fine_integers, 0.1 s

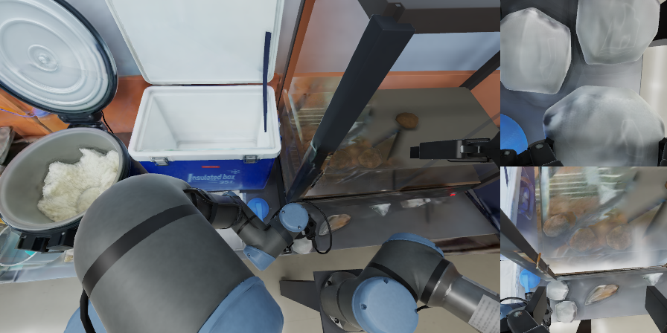R 261 -365 613, 49 2 -87, -3 -100 -4, 88. L 207 -148 83, -1 -3 -100, -100 -10 1, 70. Camera 71 -1 942, 47 -5 -88, -5 -100 3
26057,-36481,61345,-30096,618,-7845,8759,20737,-14756,8316,23046,-20925,237,6980

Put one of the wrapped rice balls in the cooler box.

26057,-36480,61345,-30096,619,-7845,8760,18477,-14476,12782,24763,-18132,554,5946
